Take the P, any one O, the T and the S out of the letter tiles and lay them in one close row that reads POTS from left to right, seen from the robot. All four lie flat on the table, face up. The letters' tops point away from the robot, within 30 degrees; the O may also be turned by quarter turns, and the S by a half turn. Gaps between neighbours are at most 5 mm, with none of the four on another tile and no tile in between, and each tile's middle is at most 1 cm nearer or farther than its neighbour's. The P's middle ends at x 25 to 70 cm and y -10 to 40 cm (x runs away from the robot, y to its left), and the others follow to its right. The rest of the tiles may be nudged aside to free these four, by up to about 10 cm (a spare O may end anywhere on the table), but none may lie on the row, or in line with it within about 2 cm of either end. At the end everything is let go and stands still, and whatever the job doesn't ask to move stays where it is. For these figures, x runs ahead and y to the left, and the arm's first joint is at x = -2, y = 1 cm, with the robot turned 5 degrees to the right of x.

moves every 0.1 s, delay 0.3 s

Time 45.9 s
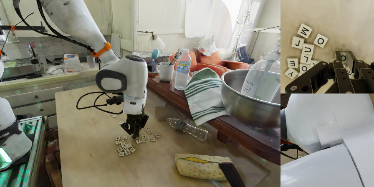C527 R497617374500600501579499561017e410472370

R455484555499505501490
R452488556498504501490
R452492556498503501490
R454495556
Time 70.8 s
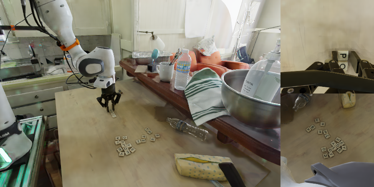C527 R459619427500600500587500550029e395467381

R496457499500500500540
R495457499501500500540
R494458499501500500540
R494463499501500500536
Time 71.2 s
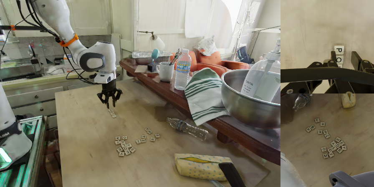C527 R460611427500600499587501550043e391465377

R494469499501500500527
R494479499501500500516
R495487499500500500507
R495493499
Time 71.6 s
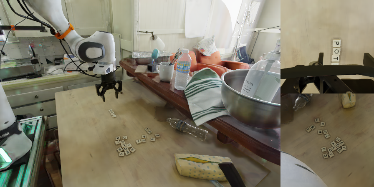C527 R460600427500600500587500550082e386462371

R495496499
R495497499
R495497500
R496497500
